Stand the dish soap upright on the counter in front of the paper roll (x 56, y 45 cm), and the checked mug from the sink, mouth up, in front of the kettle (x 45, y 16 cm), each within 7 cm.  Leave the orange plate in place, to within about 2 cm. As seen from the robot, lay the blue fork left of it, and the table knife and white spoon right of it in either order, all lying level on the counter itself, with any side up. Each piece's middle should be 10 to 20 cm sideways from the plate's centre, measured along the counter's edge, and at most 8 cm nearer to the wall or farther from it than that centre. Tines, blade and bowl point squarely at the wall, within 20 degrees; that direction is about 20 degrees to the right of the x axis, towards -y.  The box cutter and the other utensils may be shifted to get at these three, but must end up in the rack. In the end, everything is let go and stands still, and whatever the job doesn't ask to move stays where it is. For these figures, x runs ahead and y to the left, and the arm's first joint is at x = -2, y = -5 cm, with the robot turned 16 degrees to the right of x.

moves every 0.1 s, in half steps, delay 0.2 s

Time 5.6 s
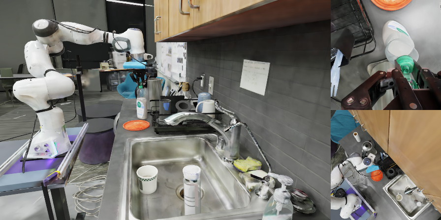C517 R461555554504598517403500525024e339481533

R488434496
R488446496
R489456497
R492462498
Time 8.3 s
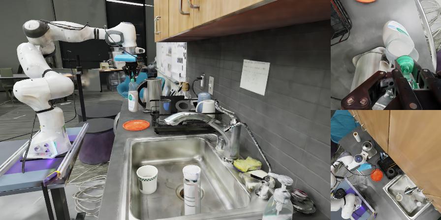C517 R444546567502599515405497530024e326483530

R427486638502532492490
R454486650501534495490
R478490659502530496490
R493492661502526499490
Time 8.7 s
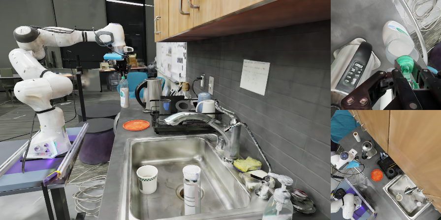C517 R426544590507599514410500544024e314492531

R506494660503518501490
R514494658503514501490
R515494659503510501490
R513494659503508501490
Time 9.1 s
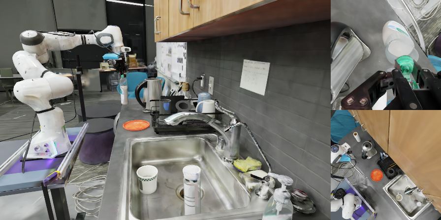C517 R422545613510599513415501553024e318496538

R509494661501508502490
R507494662501506502490
R507502657501506502490
R507508650503506501490
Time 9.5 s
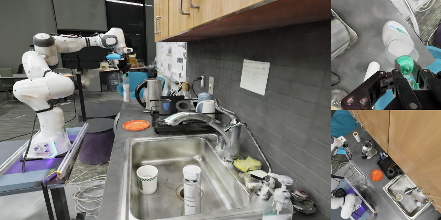C517 R422546635510599513418501557024e328500546

R509526611
R510540578
R508542544
R508536528
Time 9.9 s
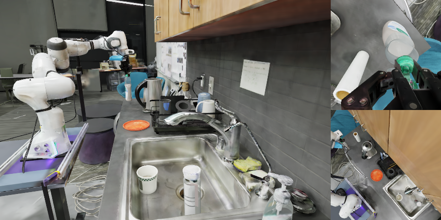C517 R422550651511599513419501559024e338505552

R506514522
R506502517507500503490
R508502516507500503490
R508504516507500503490
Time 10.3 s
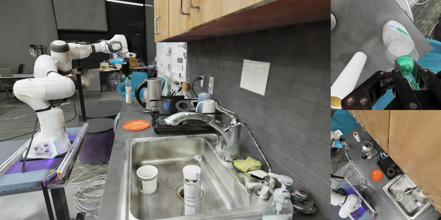C517 R422555654511599511419503559024e341508554

R506504517507500503490
R506504517507500503490
R505504516505500501490
R504502514
R502502511
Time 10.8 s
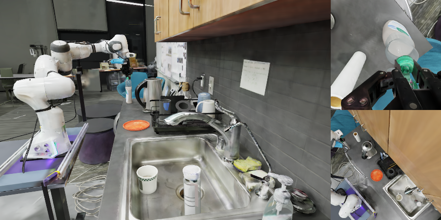C517 R423555654510599512419501559024e341509554

R501502506
R500502504
hold
hold
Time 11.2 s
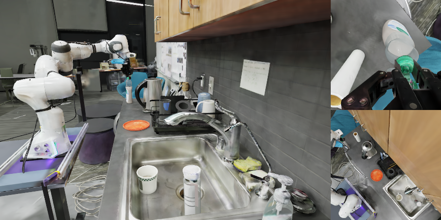C517 R423555656510599513419500559024e342509554

hold
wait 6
R501502497500500500531
R501502497500500500531
R501502497500500500531
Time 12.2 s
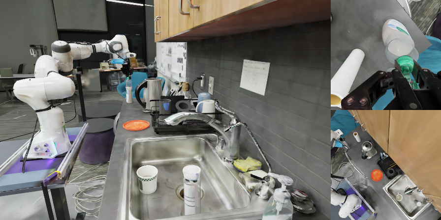C517 R423555656510599514419500559024e342509554

R500502496498500501523
R500498496500500500514
R500494496500500500505
R498492497
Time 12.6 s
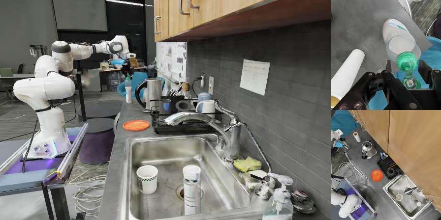C517 R423556656510599513419501559053e342509554

R498492497
R498492497
R498492497
R496494498
R496496498
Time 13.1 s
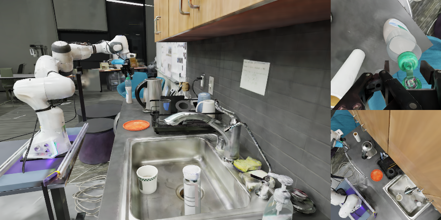C517 R424556656511599513419501559055e342509554

R493498497
R491474494
R489448490
R494420464502502499484
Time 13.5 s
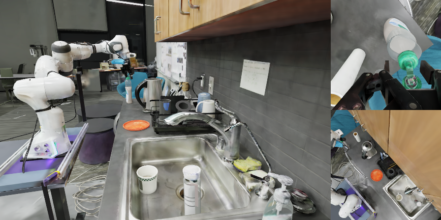C517 R424555656511598514419501559055e342509554

R496402437503502498484
R510416390506506491487
R520442352508506486500
R528470328510508482500
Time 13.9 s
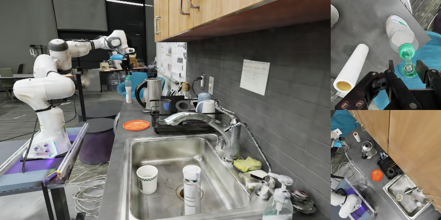C517 R425542651515597517421501561039e336505551

R536490317511508477500
R540498312512510474500
R544500307510510470500
R554500308508510467500
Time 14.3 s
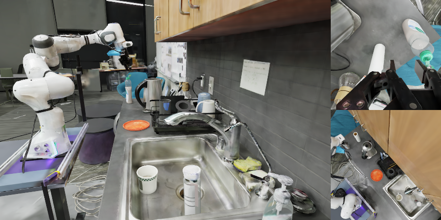C517 R430534629523594524424502565039e321501542

R563498312509510464500
R575502320505510462500
R585504329505510462500
R597510340501510460500
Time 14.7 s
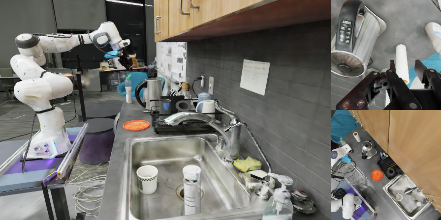C517 R437533605535589529428506569039e309500534

R605514347499510461500
R613518356497510460500
R620522363494510459500
R629528374492510460500
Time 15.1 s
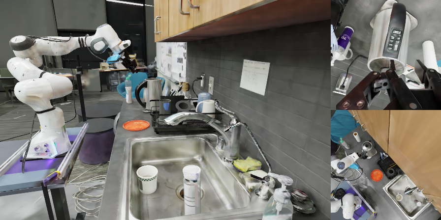C517 R451534582550581530433514573039e305503533

R635534380489510462500
R638546404487508468500
R639556424489506474500
R632566459490504480500
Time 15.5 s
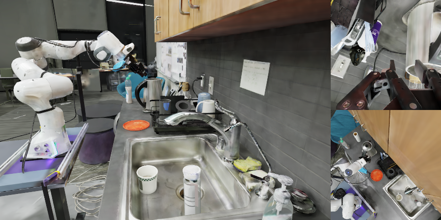C517 R469538564565571527441524577039e310505538

R625570487492502486500
R605558511493498493500
R585546523494496494500
R556524522495496496500
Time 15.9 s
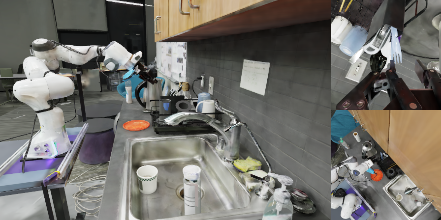C517 R488550555572566522447531579039e325507548

R533508520497496495500
R519500516497496495500
R513498513497496495500
R511500510496496498500
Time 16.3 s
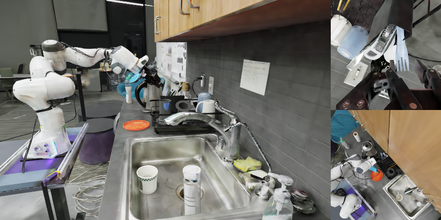C517 R494553556572566522447532579039e332508551

R510502508496496498500
R510502508
R509502504
R507500500
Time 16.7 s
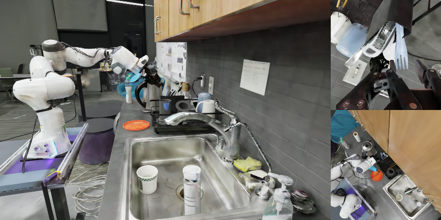C517 R494553557573565522447533578039e332508551

R504500500
hold
hold
hold
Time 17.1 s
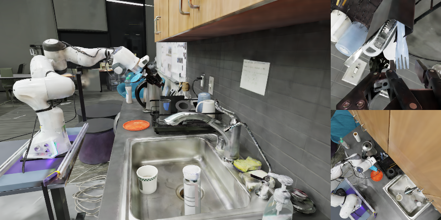C517 R495553558573565522446534577039e333507551

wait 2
R503504501503492501500
R509508499507484503500
R515514498511474507500
R518520496516466511500
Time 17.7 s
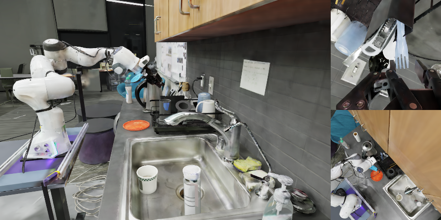C517 R496553558573564524445534576039e334506551

R525522499520460514500
R525520503523458514500
R531522516519466512500
R532526530514476508500
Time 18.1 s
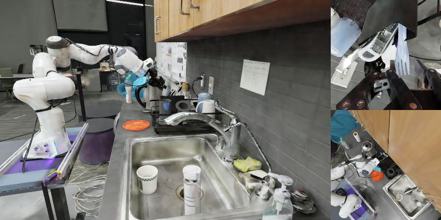C517 R499557557566565537433528569039e341502550

R528530539508484505500
R522534543505490504500
R511526533502492503500
R505516520
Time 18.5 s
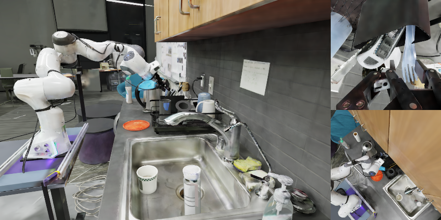C517 R504560559560564548426521563039e352496548

R502508508
R500504504
R499504503499498503461
R499504503499498503461
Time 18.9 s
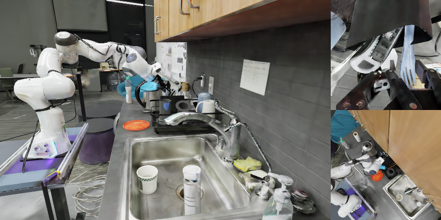C517 R505562562558564550424520562039e354496548

R499504503499498503464
R500506500498498501473
R500506500498500501474
R499506498498500501474
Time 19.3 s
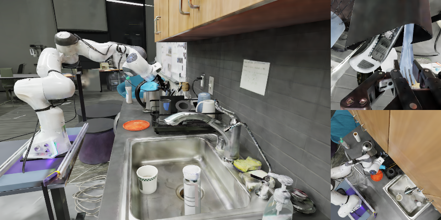C517 R505562562558564551424520562027e354496548

R499506498
R499506498
R499504498
R500504496
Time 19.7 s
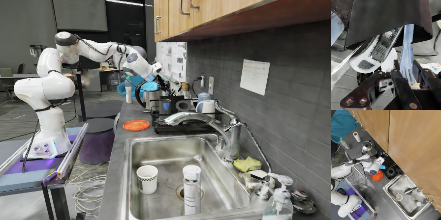C517 R505562563557564551423520561027e355497549

R505480509
R511458522
R517426539
R521398553
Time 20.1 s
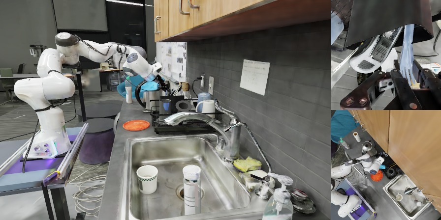C517 R506562563557564551424520561026e354497549

R525376560
R525366564
R522382555
R520400544
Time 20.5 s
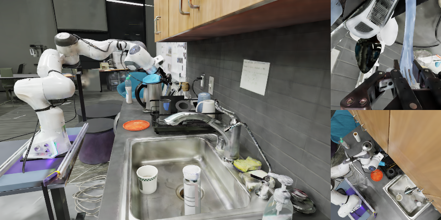C517 R508550571557565550424520561026e354498549

R514434522
R510458505
R507472496
R504478491
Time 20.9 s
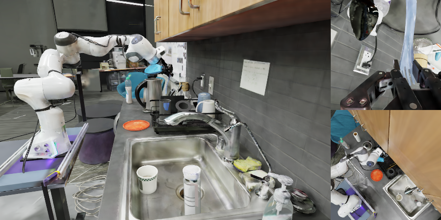C517 R511538579557565551423520561026e355497549

R502478492
R501480495
R501484497
R498490501
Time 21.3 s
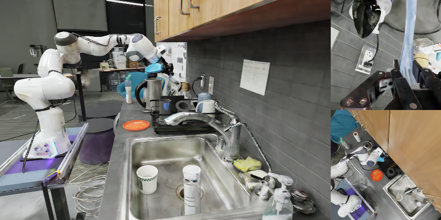C517 R511537578558565549424521562026e356497549

R497496502
R497498502
hold
hold
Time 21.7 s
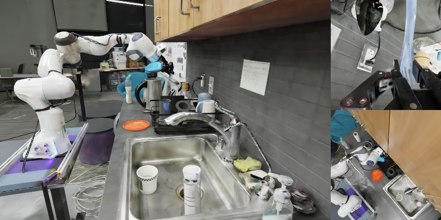C517 R512535578558565549424521562026e356496548

hold
hold
R497502502
R498504504
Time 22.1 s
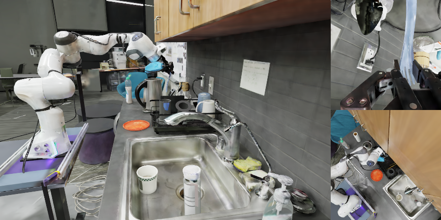C517 R512535577558565550424520562026e356496548

R499504503
R498504501
hold
hold
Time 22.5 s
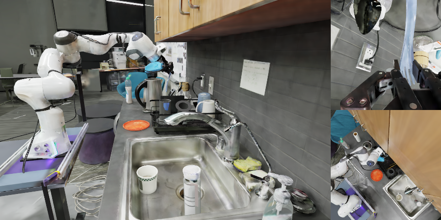C517 R511535578557565550424519562026e356495548

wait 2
R482500485497508507490
R463498474495514515490
R428494455492528529490
R399488442489538540490
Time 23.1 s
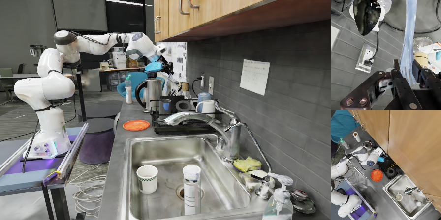C517 R511536577557566549424519562026e355495547

R378488434489546547490
R369492428488550549490
R370512425486554551490
R374532425482558551490
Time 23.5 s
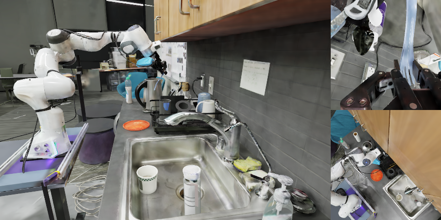C517 R495535569546582534433507574026e346493545

R381564432479558550490
R385588439478560549490
R394616445477558547490
R400632451476556545490
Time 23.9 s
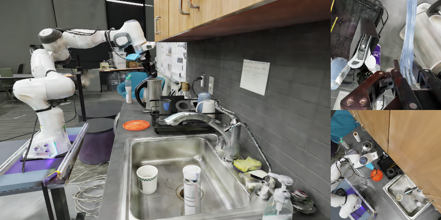C517 R478540561529594520449497586026e340493544

R416650458477550540490
R429660464479546534490
R460668468483536522490
R486672473487526513490
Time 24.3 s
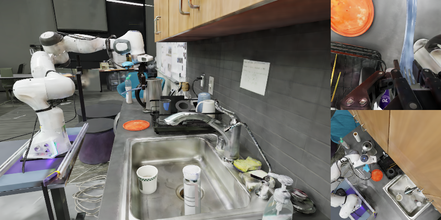C517 R461564555505600506473496596026e338498547

R510660482492518502490
R527648486495514496490
R530620488498512492490
R531600490496510490490
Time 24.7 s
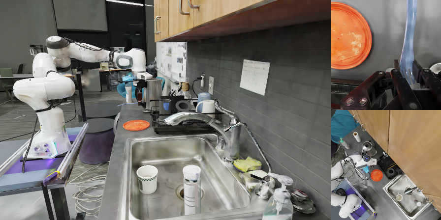C517 R457586554496600501480498598026e340503551

R531578490498508489490
R530566491499506491490
R526542489499506491490
R526524489500504493490
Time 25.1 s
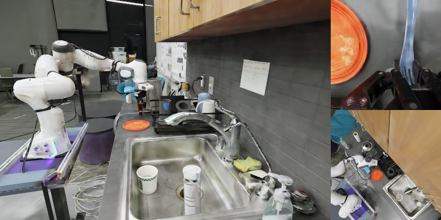C517 R458603554496600500482499598026e343509554

R524510490500504493490
R524506493500504493490
R524506493500506493490
R524506493500506493490
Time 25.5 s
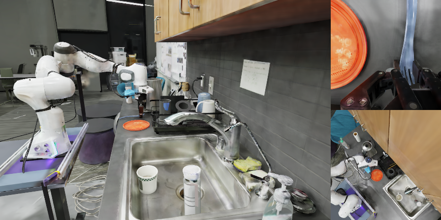C517 R458605553496600500482500598026e344511555

R521506492500504493490
R515504493499502494490
R509502495
hold
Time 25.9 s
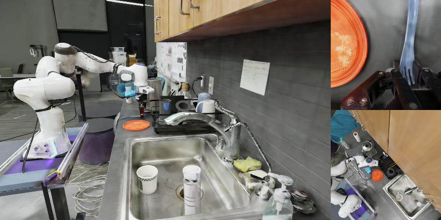C517 R461606553498600501484499599026e344512556

hold
hold
R497500502
R497500502
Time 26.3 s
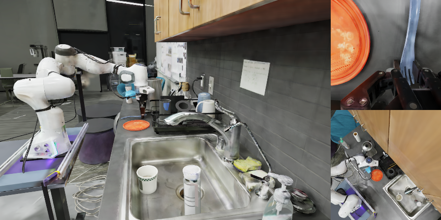C517 R462606552500600500484500599026e344514557

R497500502
R497500502
R497500502
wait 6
R499500498501502502516
R499500498501502502516
R499500498501502502516
R499500498501502502509
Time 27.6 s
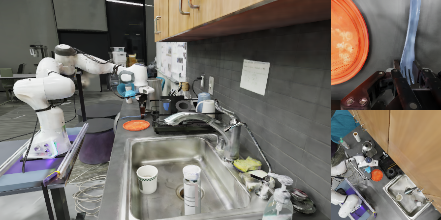C517 R462606552500600500484500599029e344514557

hold
hold
hold
hold
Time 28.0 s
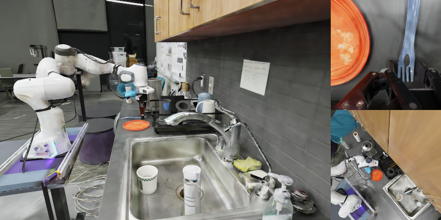C517 R462606552500600500485500599042e343514556

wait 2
R498498504
R495472503
R490444504
R488398503500498500500
R480362503
R484340505495490491509
R491332508493484485509
R511348510489472471507
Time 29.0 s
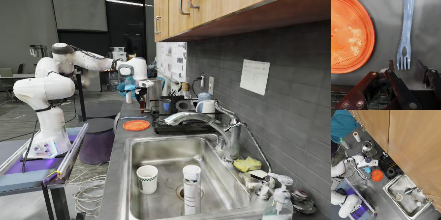C517 R462593551502600500484501599043e341511555

R528370511484462463500
R546400510479454454500
R559422504475450447500
R564436498472448442500
